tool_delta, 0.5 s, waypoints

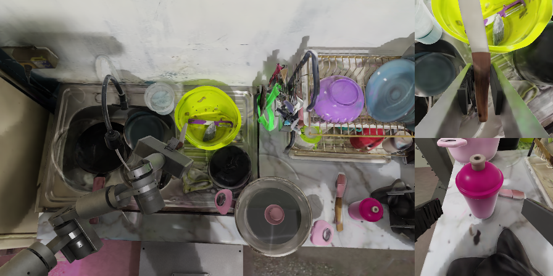R 607 1095 57, -81 59 3, 6 3 100, 96. L -101 1088 260, 25 88 41, 87 -1 -50, 17. Camera 1362, 0 96 26, 100 0 0

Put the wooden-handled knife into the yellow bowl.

R500500500500500500500 L616545554487514532484
